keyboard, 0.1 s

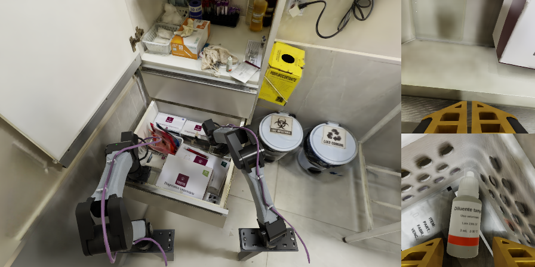R 113 991 595, 36 86 35, 70 0 -71, 37. L -251 810 332, 0 100 2, 98 1 -17, 0. Camera 590, -1 83 56, 100 2 0

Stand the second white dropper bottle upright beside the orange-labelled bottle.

R> x1
